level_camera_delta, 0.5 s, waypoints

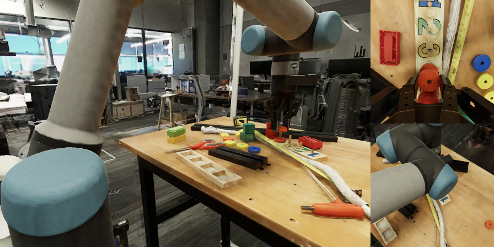R 300 176 687, 0 100 0, -94 0 -33, 33. Camera 244, -1 23 97, 100 3 0

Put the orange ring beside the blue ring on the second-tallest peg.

R501516500500500500488
